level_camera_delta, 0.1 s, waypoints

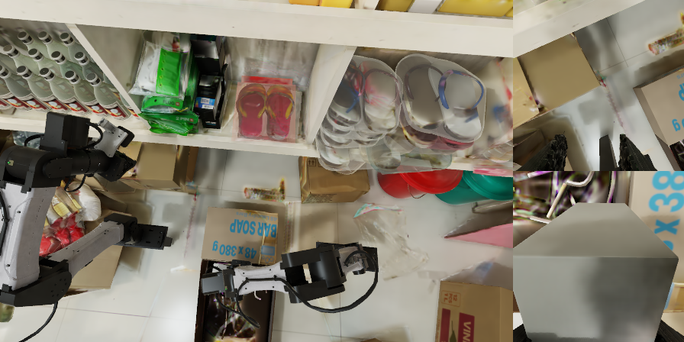R -40 953 -46, 3 100 1, 12 -2 99, 47. L -351 634 263, 23 89 39, 86 0 -50, 35. Camera 1233, 1 94 35, 100 -1 0

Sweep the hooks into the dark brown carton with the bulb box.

R501503524499499501454 L500499501500500500501
